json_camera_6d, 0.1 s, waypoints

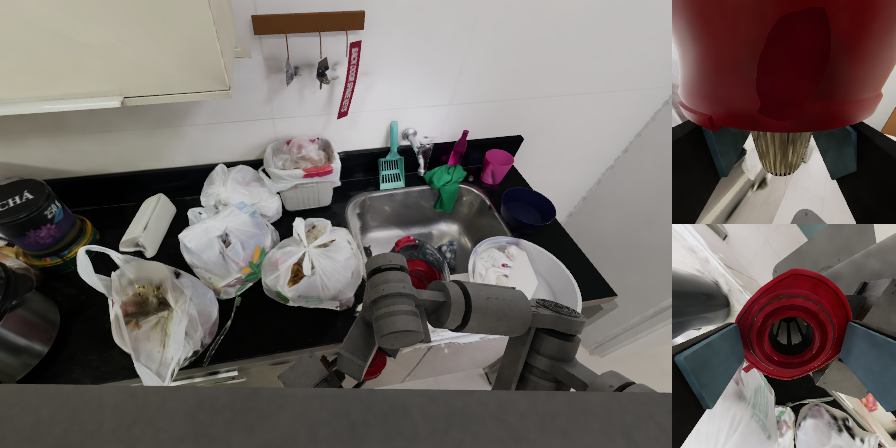R 56 236 607, -2 64 77, -50 66 -56, 74. L 49 287 661, 78 -45 43, 62 61 -49, 49. Base. Camera 1014, 1 -64 -77
{"right": {"position": [0.056, 0.236, 0.607], "rotation": [0.867, 0.394, -0.305, -0.498, 0.663, -0.559], "gripper": 0.074}, "left": {"position": [0.049, 0.287, 0.661], "rotation": [0.045, -0.652, -0.757, 0.623, 0.610, -0.489], "gripper": 0.049}, "base": [0.000, 0.000, 0.000]}

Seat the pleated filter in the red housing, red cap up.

{"right": {"position": [0.056, 0.240, 0.611], "rotation": [0.862, 0.402, -0.310, -0.507, 0.658, -0.557], "gripper": 0.074}, "left": {"position": [0.049, 0.289, 0.662], "rotation": [0.049, -0.658, -0.751, 0.628, 0.605, -0.489], "gripper": 0.042}, "base": [0.000, 0.000, 0.000]}
